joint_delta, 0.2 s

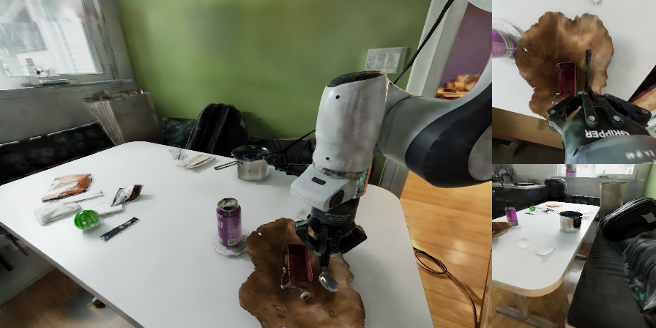R joints -16 21 44 -143 -33 155 -77, 381 259 85, -1 2 -100, -74 -67 0, 6. Camera 245 564 447, 70 -56 -43, -63 -77 -3

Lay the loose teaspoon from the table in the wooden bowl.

R497482504482500502503494
